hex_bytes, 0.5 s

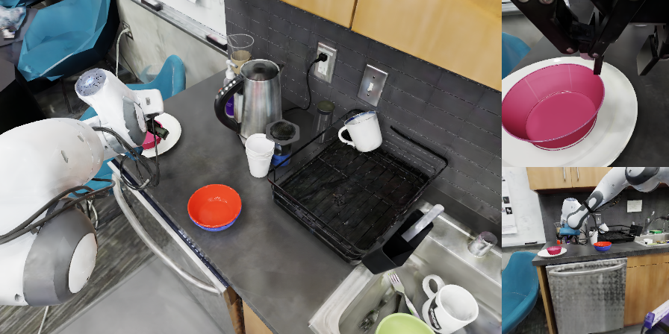R -289 692 737, 12 87 47, 84 16 -52, 40. Camera 910, -1 76 65, 100 1 0

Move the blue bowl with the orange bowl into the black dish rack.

764AF766E7E97E691F8BE
